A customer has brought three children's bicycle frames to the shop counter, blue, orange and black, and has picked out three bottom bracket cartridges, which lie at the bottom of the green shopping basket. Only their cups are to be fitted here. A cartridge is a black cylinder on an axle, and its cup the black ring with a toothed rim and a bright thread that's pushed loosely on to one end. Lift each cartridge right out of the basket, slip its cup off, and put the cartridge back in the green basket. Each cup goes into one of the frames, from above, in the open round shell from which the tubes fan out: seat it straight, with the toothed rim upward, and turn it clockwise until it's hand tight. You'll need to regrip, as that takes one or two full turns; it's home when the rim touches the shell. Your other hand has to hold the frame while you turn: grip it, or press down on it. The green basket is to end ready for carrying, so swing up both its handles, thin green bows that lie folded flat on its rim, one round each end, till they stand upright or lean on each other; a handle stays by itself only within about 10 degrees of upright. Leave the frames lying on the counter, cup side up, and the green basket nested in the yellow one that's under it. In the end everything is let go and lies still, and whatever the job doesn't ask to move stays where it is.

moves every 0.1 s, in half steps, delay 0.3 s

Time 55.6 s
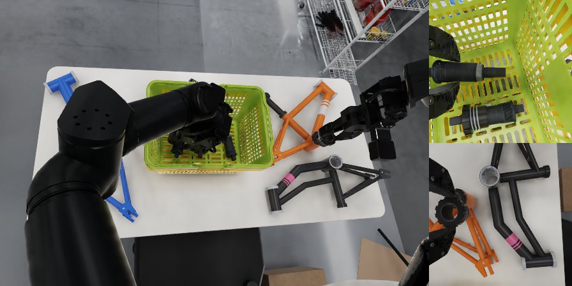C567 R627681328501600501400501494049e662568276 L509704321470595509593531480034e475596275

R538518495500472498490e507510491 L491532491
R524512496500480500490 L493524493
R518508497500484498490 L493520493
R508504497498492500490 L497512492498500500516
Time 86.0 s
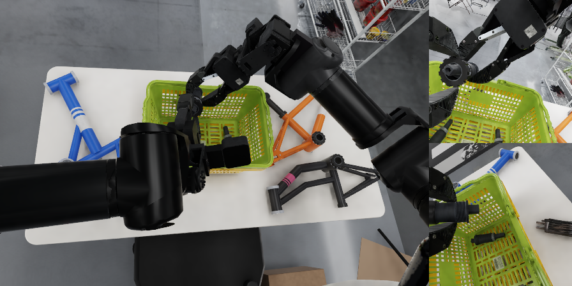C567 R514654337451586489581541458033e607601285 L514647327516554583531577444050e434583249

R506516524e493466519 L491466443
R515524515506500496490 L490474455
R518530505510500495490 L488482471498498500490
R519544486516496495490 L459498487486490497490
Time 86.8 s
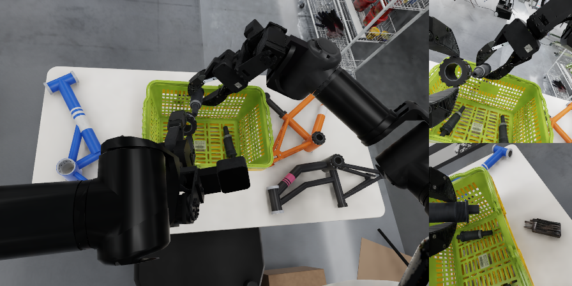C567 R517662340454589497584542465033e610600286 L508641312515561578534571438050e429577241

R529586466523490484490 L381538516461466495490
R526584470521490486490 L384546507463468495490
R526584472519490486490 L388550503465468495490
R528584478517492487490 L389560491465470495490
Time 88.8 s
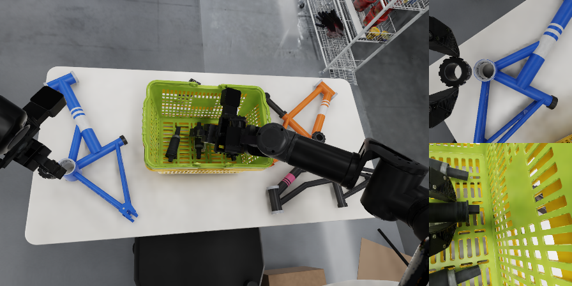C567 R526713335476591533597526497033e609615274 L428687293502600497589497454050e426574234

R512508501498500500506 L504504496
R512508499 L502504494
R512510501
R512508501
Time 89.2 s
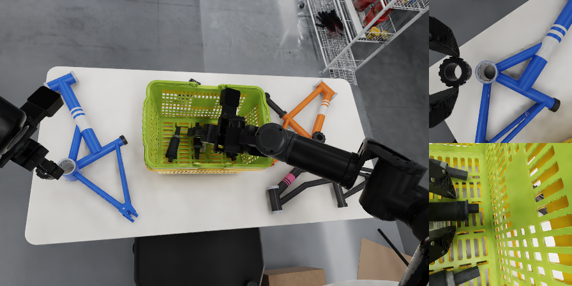C567 R525713335476591533597526497047e608615274 L427688293502600497589497454050e426576234

R508506501
R504502500
hold
hold
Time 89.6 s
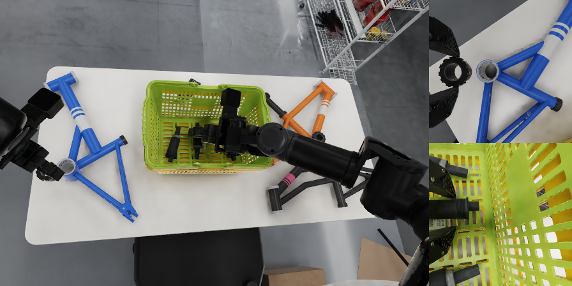C567 R526714335476591533596526497048e608615274 L427688292502600496589497454050e426576234

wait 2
R505478492 L502500500500492500490
R511454483 L504500502500486500490
R506418473504484500500 L506502504500480500490
R495392466508470501500 L506502504500476502490
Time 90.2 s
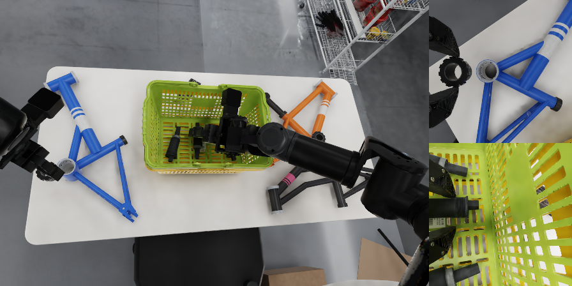C567 R527714335476592532597526497048e610614275 L427688292502600496589497455050e426576234

R483376467514456503500 L508504503498472502490
R477374466516448503500 L510504503498468500490
R473376462522440500500 L512504505500464500490
R471380460526436500500e534452523 L512504503500464500490
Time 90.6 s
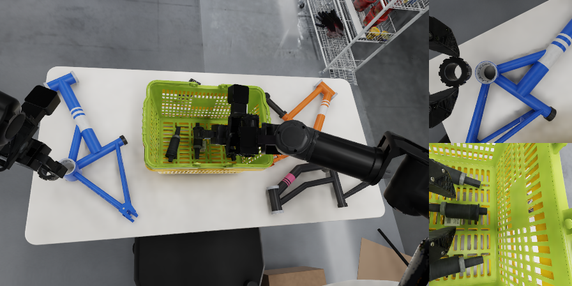C567 R529698329473591532596525511048e622611277 L428688293501600496595498468050e427577235

R468394450528432500495e526456520 L512504501498464498490
R463402445530432502495 L512504503498464500490
R461418437536430501494 L510504505500462500490
R460434427540428501500 L514504505500460500490
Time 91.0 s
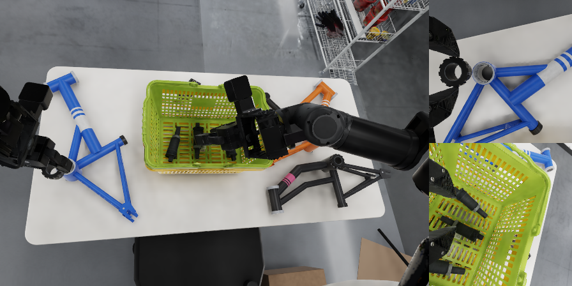C567 R524675320459586531582520554048e631601282 L430688294501600496600499492050e428579237

R459458417542430499495 L510506501498458500490
R457470417544430498500 L510506501498456500490
R455488413546430498495 L508506501498454502490
R453496414548430500500e481488512 L510506499498454502490
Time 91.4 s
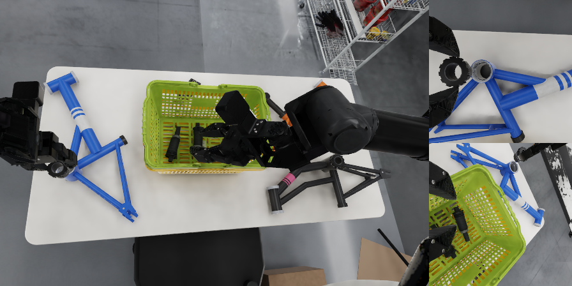C567 R517660308444578528545500589043e633592286 L433689295501600496598499519050e428581237

R453514414548430500500e475490512 L512506497498454500490
R451524418548432498500 L510506495498452500490
R454542429552434498500 L510506495498452502490
R453556442556434499500 L512506495496454502490
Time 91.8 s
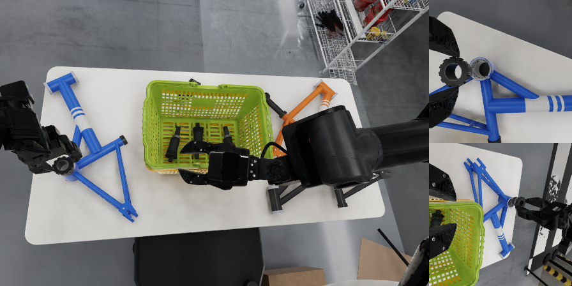C567 R508658294431569523499467594038e630588288 L436689297502600497587500550050e428582234

R461582461560442495500 L512506497496456502490
R460596475562446495500e418518501 L510504499498456502490
R459606489564452497500e419542487 L510502499500460500490
R464618499562460495500 L508502499498464500490
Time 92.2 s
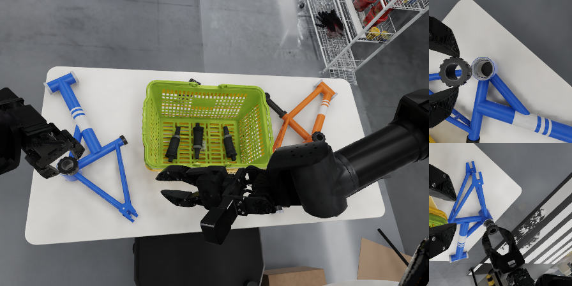C567 R497665282422561514461434564038e619585292 L438690298502600496565502576050e426582230

R464610503556466495500 L506502498498470502490
R467600511552472496500e470594448 L508502499498474500490
R479584512540482495500e500598446 L508502499498480500490
R486568503526492496500 L502502500500484502490e502514494
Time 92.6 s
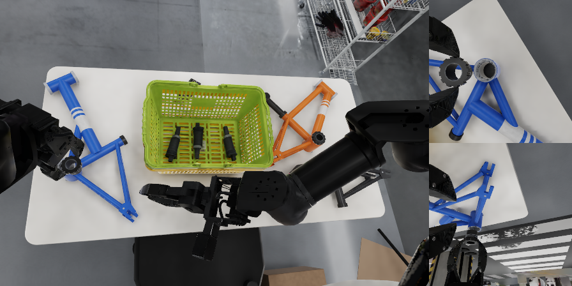C567 R487684280418556514446417513038e604592289 L440691299502600496542503591050e426582228

R488530505512496499500 L506502500500492500490e502512494
R494510500 L504506494
R494496500 L500504494
R496496500
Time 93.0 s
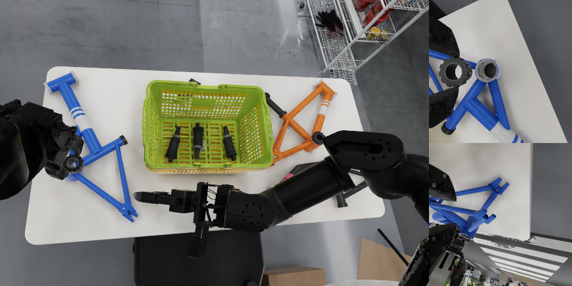C567 R484699283418554518444419484038e600606281 L441690300501600497530503595050e426583227

R496496500
R496498498
R496498498
hold
hold
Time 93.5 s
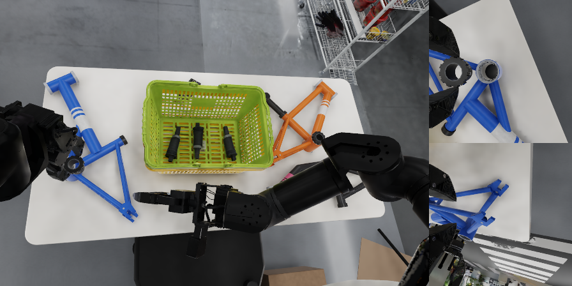C567 R483699283418554517444419484038e600607280 L441691299502600496530503595050e426583227

hold
R496504504500502502500 L490504503
R493506507 L478508506
R489510507 L465512511
R485512509500502500500e504530476 L459514517
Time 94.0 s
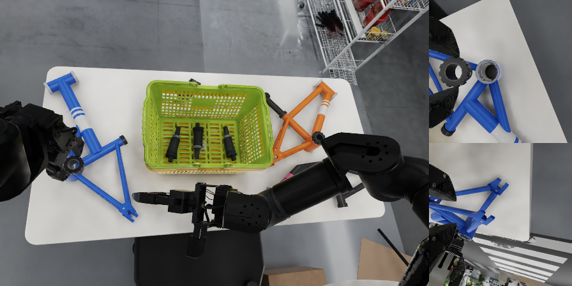C567 R483699283418554518444419484037e600607280 L441691299502600496529503596050e426584227

R487514511e504532474 L465514515
R489514509500506500500 L475514512
R489514509 L491522507
R482514499 L496528504
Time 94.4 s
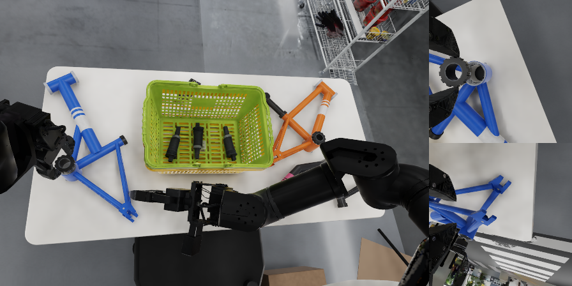C567 R480701284417553518444419484037e599611277 L434694300502600495529504596050e427585229

R482514497 L504528502e510528503
R484514499 L504528498e510528501
R486512501 L504526496
R488512501 L504522496
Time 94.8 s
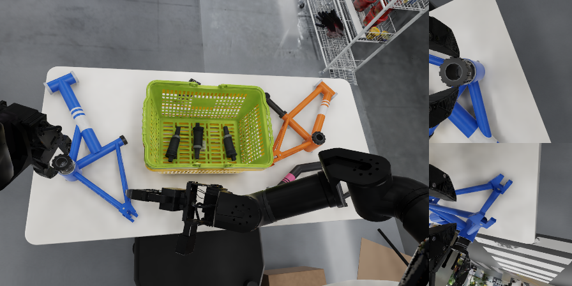C567 R477703285418553520444419484037e599616272 L431698302502600496529503596050e429588231

R490510501 L502514500
R492508501 L502510500
R496504500498502500469 L502506500
R500500500498502500469
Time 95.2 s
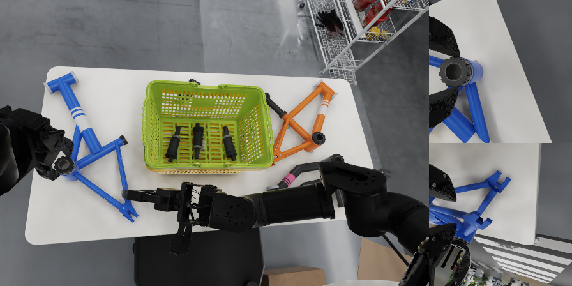C567 R474705285418553520444419484037e599621266 L431702301502600496529504596050e430591231

R502500500498500500477
R502502498500500500493
R502502500500498500493
R502502500500498500493
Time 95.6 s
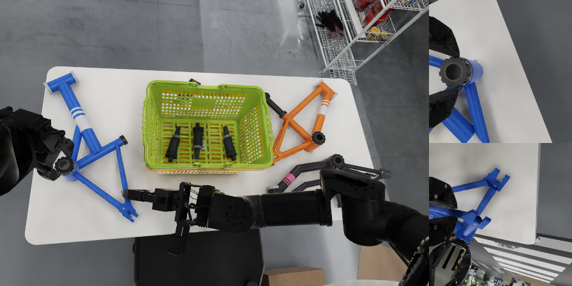C567 R473706285418553520444418485014e599624262 L431703301502600496529504596050e431592231

hold
hold
hold
hold
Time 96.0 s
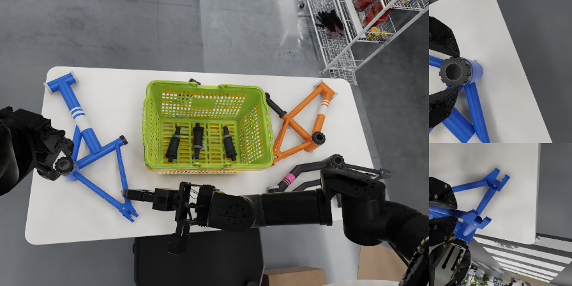C567 R473706285417553520444418485014e599624263 L431703301502600496529504596050e431592232

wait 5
L502502500500518500490
L502502500500534500490
L502502500502556498490
L502502500502570496490
L500502500502578498490
L502502502502582498490
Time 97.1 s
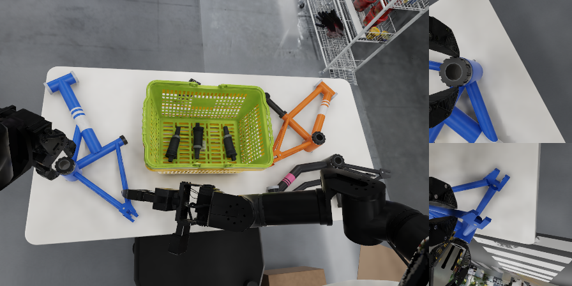C567 R473706285417553520444418485014e599624263 L431703301501600496545503589050e431592233

L502502502500578498490
L500502502500574498490
L500502500500572500490
L500502500500570500490
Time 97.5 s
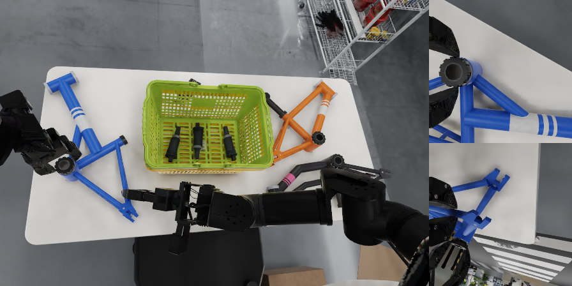C567 R473706285417553520444418485014e599624263 L431703301502600497585500552050e433591240

L500502500500572500490
L500502500502574500490
L500502500502578500490e487488487
L500502498502582498490e484488481
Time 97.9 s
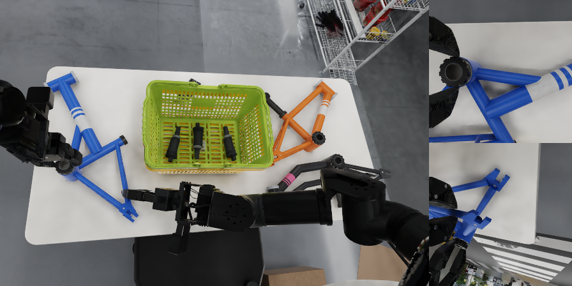C567 R473706285417553520444418485014e599624263 L431703301503600497600497504050e435588246

L500504498502586498490
L500504498504588498490
L500502498504590498490
L500502498502590498490
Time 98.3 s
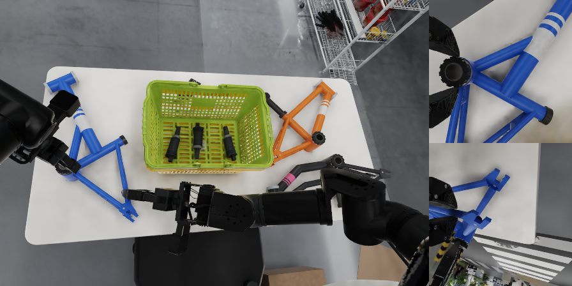C567 R473706285417553520444418485014e599624263 L431704301503600496586496450050e433585244

L498502498502590498490
L498500498504590498490
L498500498504588498490
L498500498502588498490
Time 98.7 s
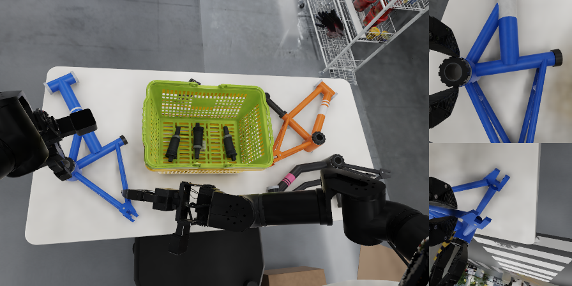C567 R473706285417553520444418485014e599624263 L431704301503600496539495408050e430582240

L498500498502588498490
L498500500502586498490
L498500500502586498490e519514531
L498500500500588498490e523514538
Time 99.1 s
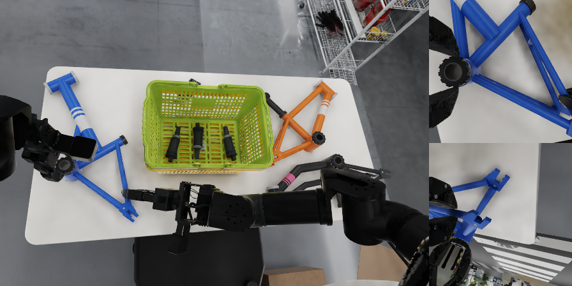C567 R473706285417553520444418485014e599624263 L431704301503600497475498403050e430581240

L498500500500586498490
L498500502502584498490
L498500502502584498490
L498500504502582498490
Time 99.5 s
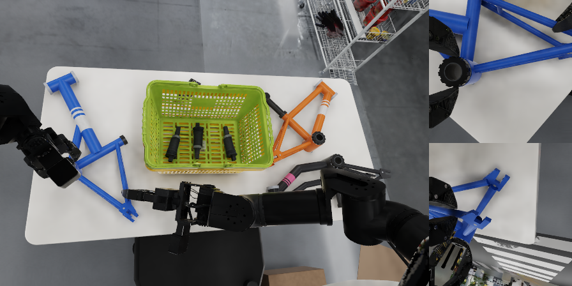C567 R473706285417553520444418485014e599624263 L431704301504600496423500436050e433583246

L500498502502582500490
L500498502502584500490
L500498504502586498490
L500500502502588498490
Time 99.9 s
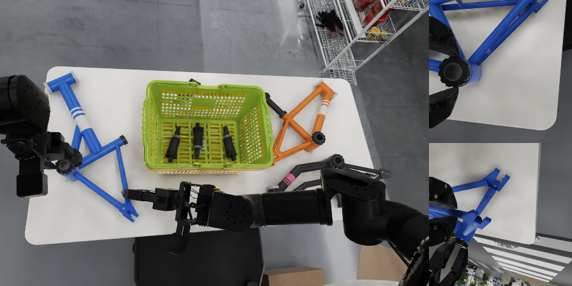C567 R473706285417553520444418485014e599624263 L431704301504600496401503491050e436581253

L500500502504590498490
L502500502504590496490e482488475
L502498502504588496490e482492475
L502500502504588496490
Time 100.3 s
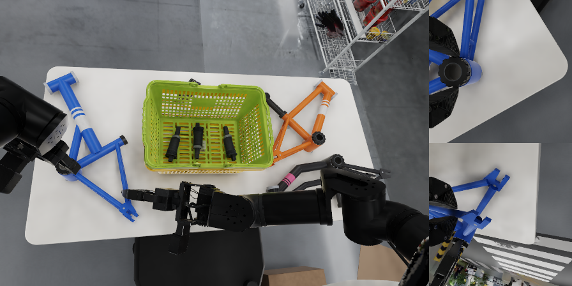C567 R473706285417553520444418485014e599624263 L431705301502600495414505550050e435577253

L502500502502588496490
L502500500502588496490
L502500500502580496490
L502498500502572496490
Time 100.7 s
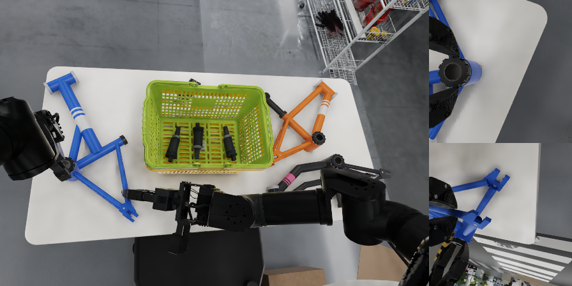C567 R473706285417553520444418485014e599624263 L431705301502600495461505592050e432574249

L502498500502540498525
L502498500500512500525
L504500500500502500521
L502500500500502500510
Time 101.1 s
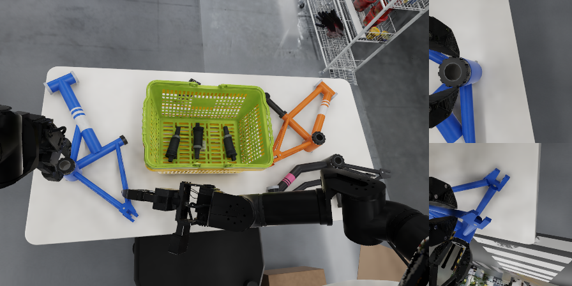C567 R473706285417553520444418485014e599624263 L431705301502600495513504599051e432573248

hold
hold
hold
hold
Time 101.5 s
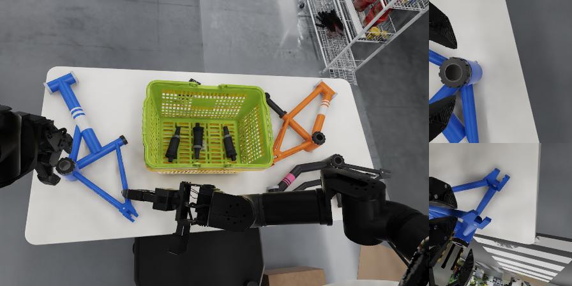C567 R473706285417553520444418485014e599624263 L431705301501600495516504599073e432573248

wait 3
L500500500500476500500
L500500500500450502500
L504498500500418502500
L504500496498398502500
L506500496496386502500
L506502496496384502500
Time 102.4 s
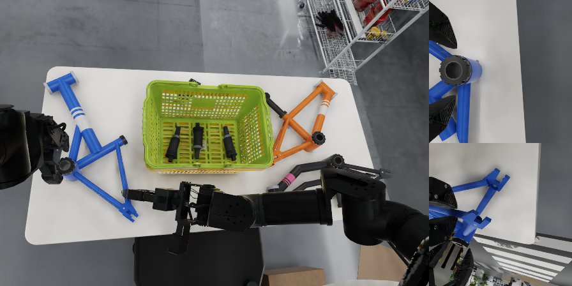C567 R473706285417553520444418485014e599624263 L431704302501600496491504599073e432573248

L508500497498384502500
L506502496498382502500
L507502493496382500500
L507504493496386498500
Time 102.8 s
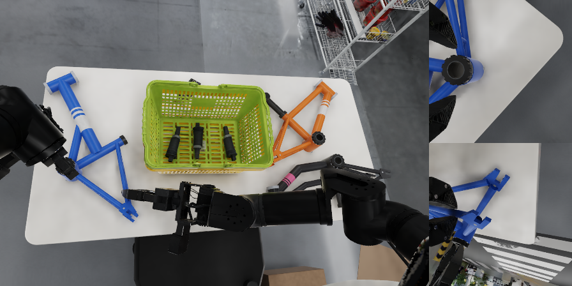C567 R473706285417553520444418485014e599624263 L431704302501600497421503562073e434576250

L505504494498430498500
L503504492498432500500
L500502494498448500500
L497502490498426498500e484524457
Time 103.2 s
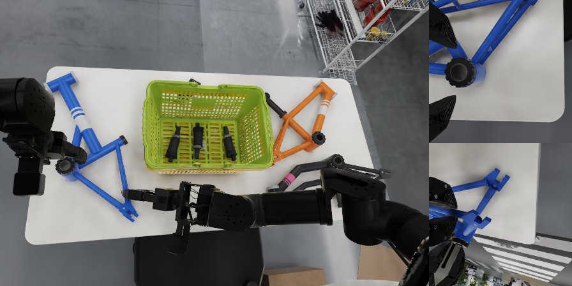C567 R473706285417553520444418485014e599624263 L431703303502600498401502489073e435582251

L495502492496396502500e475522436
L501506486498380500500
L500508480496382500500
L501504484496388500500
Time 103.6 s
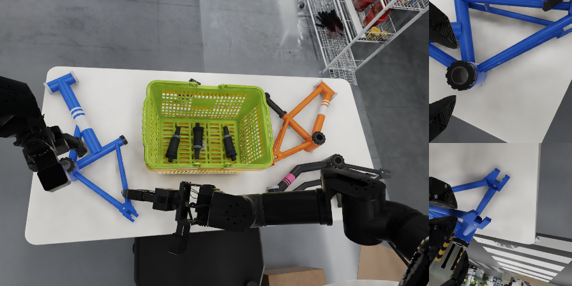C567 R473706285417553520444418485014e599624263 L431703304501600499418500442073e434585246

L501502484496430500500
L503502488496428500500
L498502494496398502500
L502500494496386502500
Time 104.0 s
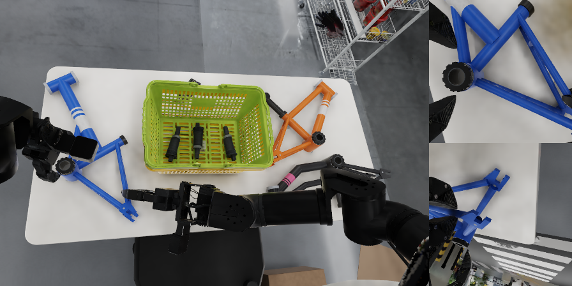C567 R473706285417553520444418485014e599624263 L431703302501600499483499401073e430586235

L508502495496386502500
L510500497498408502494e521538514
L512500499498430500494e521538510
L508506495500462498461
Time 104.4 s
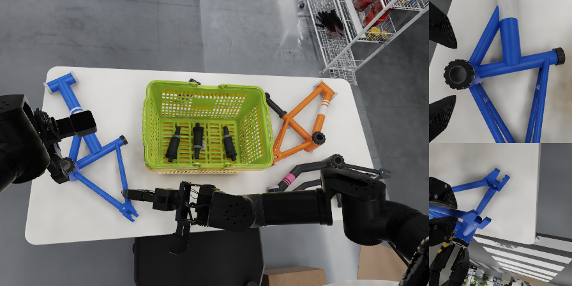C567 R473706285417553520444418485014e599624263 L429703301500600497552498415073e430588235

L506506496500488498463
L500502496500498500471
L498502496500500500485
L498502496500516500485
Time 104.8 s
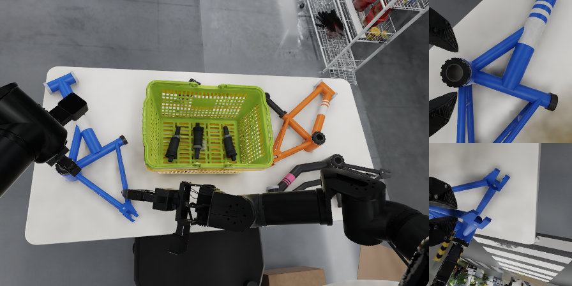C567 R473706285417553520444418485014e599624263 L431703301501600497582498442057e433594238

L500502496500534498485
L498502496500558498490
L498502496500574498490
L496502496500584500490
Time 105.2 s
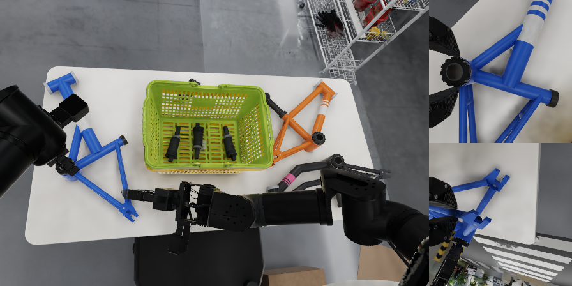C567 R473706285417553520444418485014e599624263 L431703301501600497577497436050e433593237

L496502496502586500490
L496502496502584498490
L496502498502582498490
L496502498502582498490
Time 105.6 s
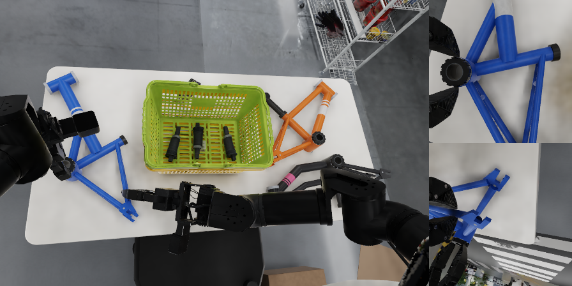C567 R473706285417553520444418485014e599624263 L431703301501600497534497406050e430589234

L496502500502580498490
L496502500500580498490
L496502502500582498490
L496502504502584498490
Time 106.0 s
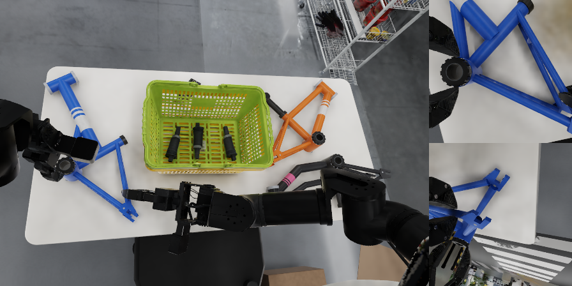C567 R473706285417553520444418485014e599624263 L431703301502600497474498404050e430587235

L496502504502584498490
L496500504502582498490
L496500506502578500490
L498500506502576500490e512496525
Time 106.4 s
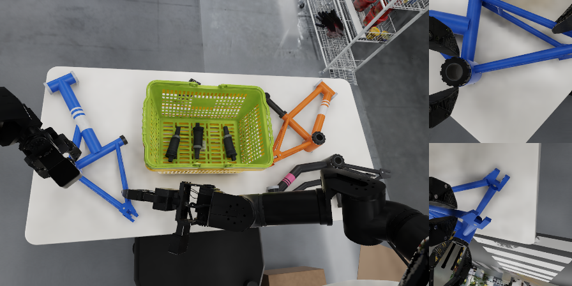C567 R473706285417553520444418485014e599624263 L431703301502600497423500436050e432587241

L498500506502576500490e507494515
L498500506502572500490
L498500506502568500490
L500500506502558500490
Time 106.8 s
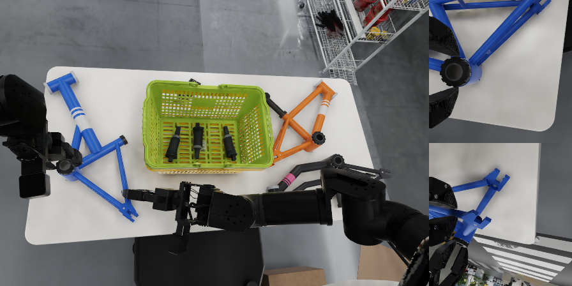C567 R473706285417553520444418485014e599624263 L431704301503600496401502487050e435586248

L500500506502550500490
L500500504502538500490
L500500502502526500490
L500500500500514500490
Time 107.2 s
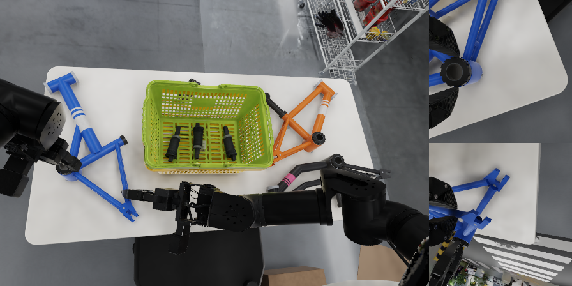C567 R473706285417553520444418485014e599624263 L431704301502600496405503531050e435583249

L500498500
hold
hold
hold
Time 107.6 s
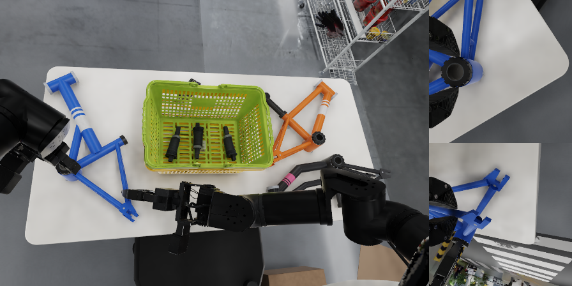C567 R473706285417553520444418485014e599624263 L431704302501600496411503546050e434582248

R500500500500500500523 L500500500500500500521
R500498500500500500523 L500498500500500500521
R520484498500500500519 L500488502500500498518
R538464499500500502508 L500478502500500498509
